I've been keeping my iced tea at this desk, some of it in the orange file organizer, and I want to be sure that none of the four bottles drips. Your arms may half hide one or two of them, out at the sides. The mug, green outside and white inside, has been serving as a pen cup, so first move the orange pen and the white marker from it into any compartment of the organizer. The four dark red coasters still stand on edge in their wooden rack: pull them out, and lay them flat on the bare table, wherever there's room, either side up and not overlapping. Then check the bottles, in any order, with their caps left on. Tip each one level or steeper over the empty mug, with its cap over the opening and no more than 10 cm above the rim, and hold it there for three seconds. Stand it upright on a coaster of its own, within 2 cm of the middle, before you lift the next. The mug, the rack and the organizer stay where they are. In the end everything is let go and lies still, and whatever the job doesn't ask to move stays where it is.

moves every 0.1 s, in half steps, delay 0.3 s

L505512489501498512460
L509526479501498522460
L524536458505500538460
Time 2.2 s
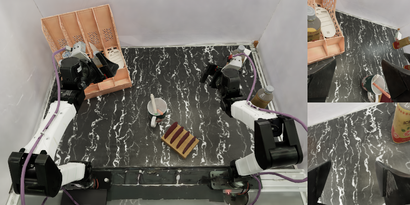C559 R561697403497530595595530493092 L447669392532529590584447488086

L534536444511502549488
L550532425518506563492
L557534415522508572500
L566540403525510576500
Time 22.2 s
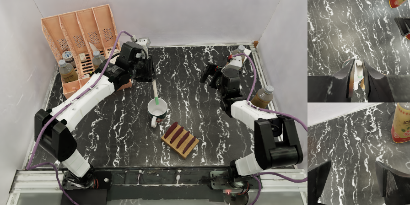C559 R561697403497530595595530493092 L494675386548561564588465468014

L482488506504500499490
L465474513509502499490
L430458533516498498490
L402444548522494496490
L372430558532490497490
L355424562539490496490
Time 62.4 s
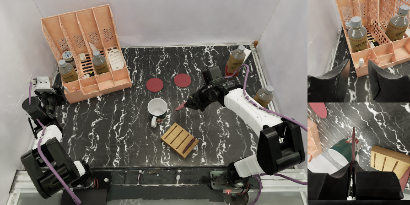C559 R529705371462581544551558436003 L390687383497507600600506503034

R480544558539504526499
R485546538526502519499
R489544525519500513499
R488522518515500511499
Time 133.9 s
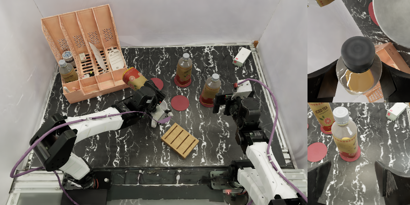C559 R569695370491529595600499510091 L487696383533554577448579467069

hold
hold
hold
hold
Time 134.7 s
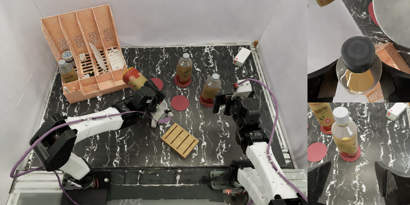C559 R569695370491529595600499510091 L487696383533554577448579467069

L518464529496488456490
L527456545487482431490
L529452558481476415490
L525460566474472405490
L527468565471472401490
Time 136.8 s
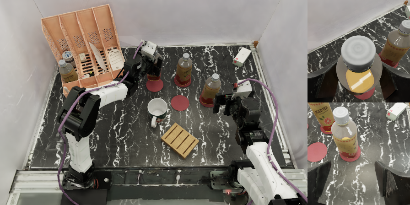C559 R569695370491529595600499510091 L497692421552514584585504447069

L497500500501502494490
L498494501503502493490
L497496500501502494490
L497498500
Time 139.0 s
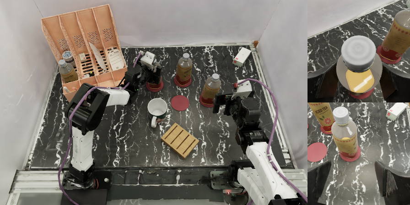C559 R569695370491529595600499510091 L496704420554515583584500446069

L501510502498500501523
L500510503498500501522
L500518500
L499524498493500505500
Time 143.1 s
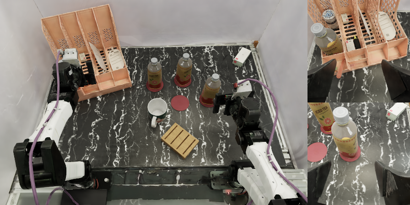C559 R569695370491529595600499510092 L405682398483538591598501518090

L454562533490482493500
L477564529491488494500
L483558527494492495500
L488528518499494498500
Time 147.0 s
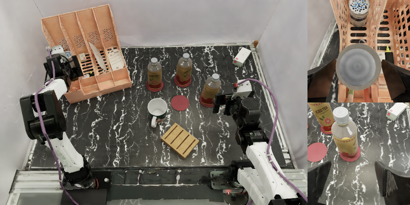C559 R569695370491529595600499510092 L387707419472550582595500532090

L501502502500502500460
L501502502500502500460
L501502502500502500460
L501472504
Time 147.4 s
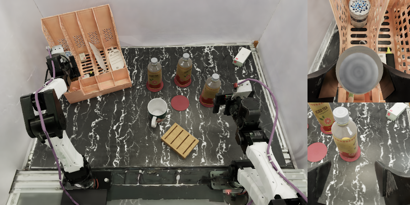C559 R569695370491529595600499510092 L386707419472550582595500532067

L499442508
L499420506497500500490
L500400500
L501390492500500500490
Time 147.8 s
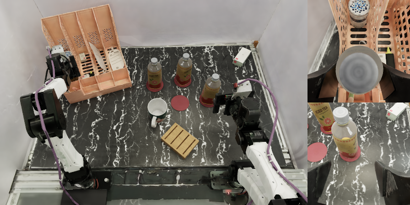C559 R569695370491529595600499510092 L386707420473551582595500531067

L504382482
L506360481
L504336482507498503490
L502352489512498503490
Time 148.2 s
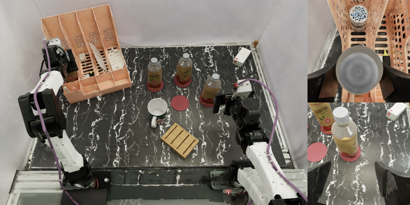C559 R569695370491529595600499510092 L386697422474555579595500531067

L501382494512498503490
L502424489510498503490
L502452486
L502460486
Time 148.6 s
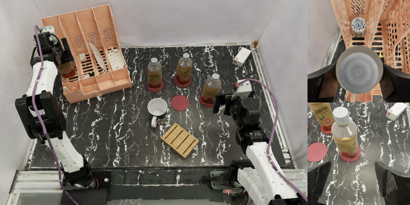C559 R569695370491529595600499510092 L385681423473552581595500531067

L502456489507498503490
L501454492510498503490
L500452493510498503490
L501452494510498503490
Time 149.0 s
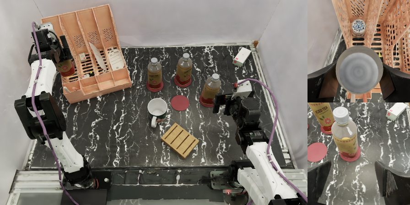C559 R569695370491529595600499510092 L386681422474554580595500531067

L499452496510498503490
L500460497510500503490
L500476500507500503490
hold
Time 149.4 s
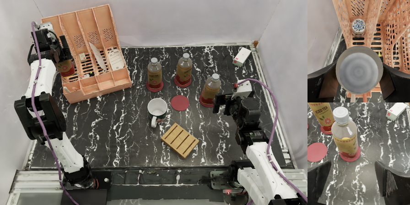C559 R569695370491529595600499510092 L386677422473552581595500531067

L498510504
L499514506
L499514506
L499512506
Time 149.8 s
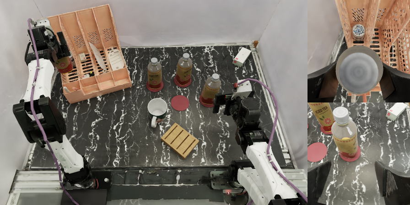C559 R569695370491529595600499510092 L386674421473549583595500531067

L498514504
L500514503
L500514503
L501516502
L500518500
L500518500
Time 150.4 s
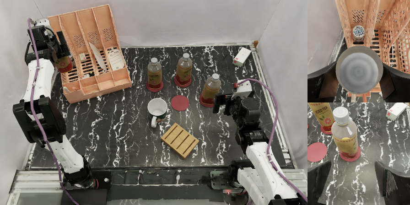C559 R569695370491529595600499510092 L386673422473548583595500531067

L515512497486506508490
L530506493478510518490
L556508485465520530490
L581504479455530540490
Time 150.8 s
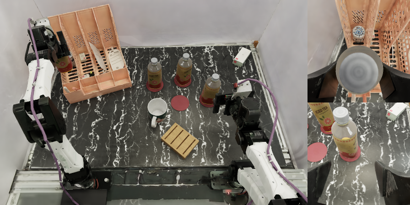C559 R569695370491529595600499510092 L386674422473549583595501531067

L605502471446542548490
L615508464439548556490
L618520455434550562490
L618526445433552565490
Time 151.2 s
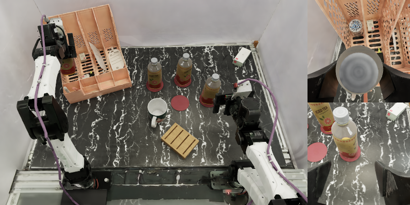C559 R569695370491529595600499510092 L400675422476559577596523513067

L613532431436554568490
L605530420438554571490
L597538406438556574490
L591542400439558576490
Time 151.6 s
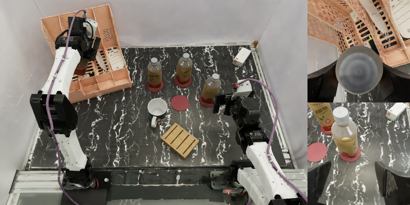C559 R569695370491529595600499510092 L420678419479569569587546481067

L587540398441558579490
L581538397444560580490
L576538396446560583490
L571534397450562585490
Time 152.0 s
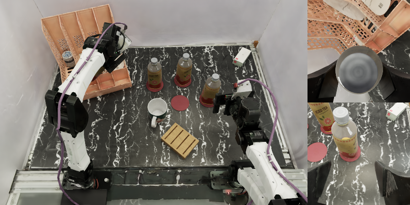C559 R569695370491529595600499510092 L442683409477577560558560445067

L565530399454564587490
L564528400457566587490
L561524407463564586490
L559522411467564585490
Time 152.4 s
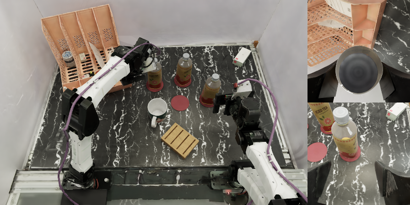C559 R569695370491529595600499510092 L464689395472579554510559420067

L544518424474556580490
L532514435479548574490
L506508457485532562490
L485504469488520553490
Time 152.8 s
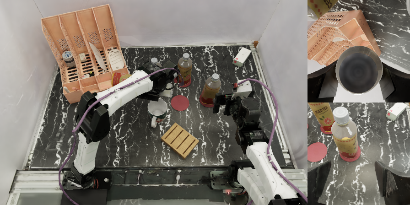C559 R569695370491529595600499510092 L480695385470578555471548417067

L467494482493510542490
L461484486494504536490
L458482486496502532490
L458482486496502532490
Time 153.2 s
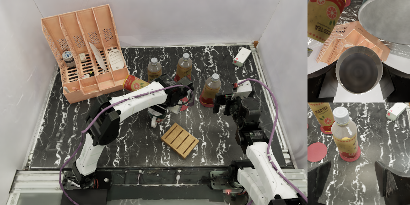C559 R569695370491529595600499510092 L487699380468576557454540421067

L459482488496502532490
L459482488496502532490
L461484486497500530490
L466488487495500523490
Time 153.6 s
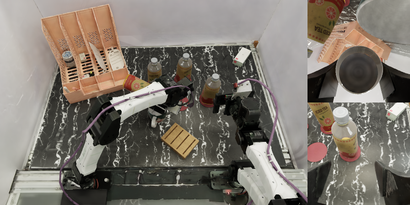C559 R569695370491529595600499510092 L486698380466575557452539421067

L475492489494500519490
L482498488495500513490
L489500491494500509490
L494500495
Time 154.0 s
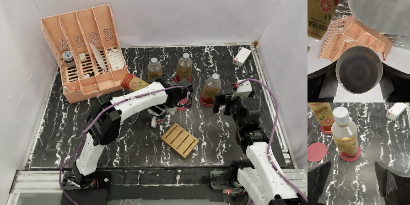C559 R569695370491529595600499510092 L483697380461572557449535421067

L498500497
hold
hold
hold
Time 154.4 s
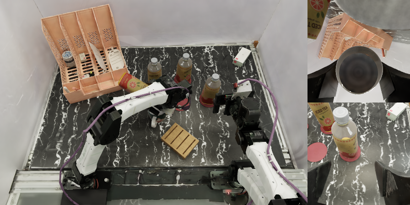C559 R569695370491529595600499510092 L481696379457571556448530421067

L504500499
L504500499
L503500500
L503500500
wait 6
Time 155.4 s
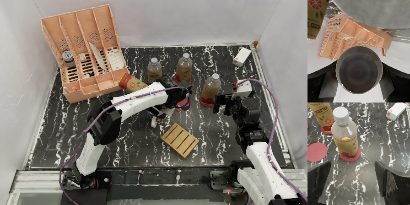C559 R569695370491529595600499510092 L481696379457571556447530420067

hold
hold
hold
hold
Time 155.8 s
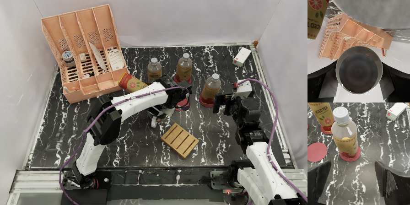C559 R569695370491529595600499510092 L481696379457571556447530420067

hold
hold
hold
hold
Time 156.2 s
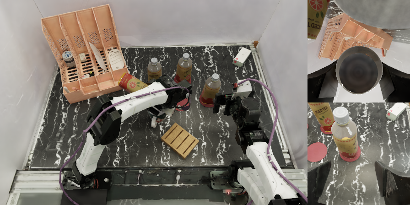C559 R569695370491529595600499510092 L481696379457571556448531420067

hold
hold
hold
hold
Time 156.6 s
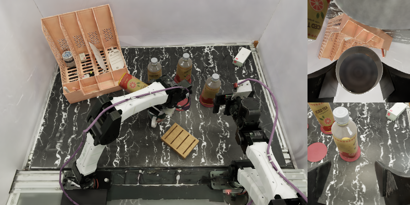C559 R569695370491529595600499510092 L481697379458572555448531420067

hold
hold
hold
hold
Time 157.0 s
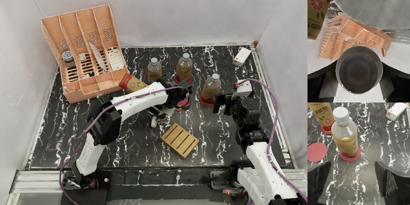C559 R569695370491529595600499510092 L481697379458572555448531420067

hold
hold
hold
hold
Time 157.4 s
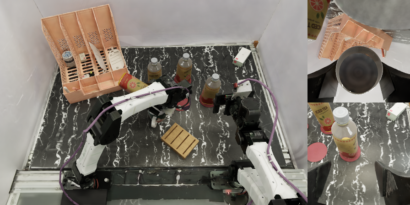C559 R569695370491529595600499510092 L481697379458572555448531420067

hold
hold
hold
hold
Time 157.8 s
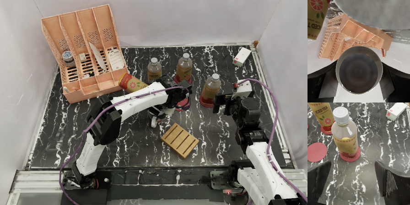C559 R569695370491529595600499510092 L481697379458572555448531420067

hold
L519488506505496477490
L538474515509490451490
L563464519511486426490
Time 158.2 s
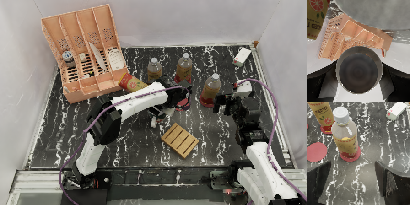C559 R569695370491529595600499510092 L481697379458572555448531420067

L577454518512482407490
L586440520512478393490
L591428521510476384490
L599416528510474377490
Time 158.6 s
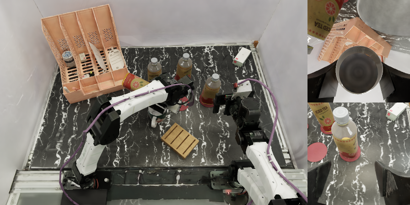C559 R569695370491529595600499510092 L489695380473578556457542420067

L605410530509474375490
L610418530505476376490
L613424530500476377490
L618420534498476374490
